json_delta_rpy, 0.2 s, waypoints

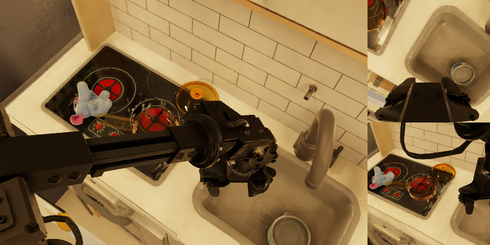R 237 -138 82, 1 1 -100, 52 -85 0, 43. Camera 41 -176 601, 41 26 -87, 53 -85 0

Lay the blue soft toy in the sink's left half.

{"arm": {"position": {"x": 4.1, "y": 64.5, "z": 12.9}, "rotation": {"roll": -0.5, "pitch": -0.3, "yaw": 5.4}, "grip": 0.87}}
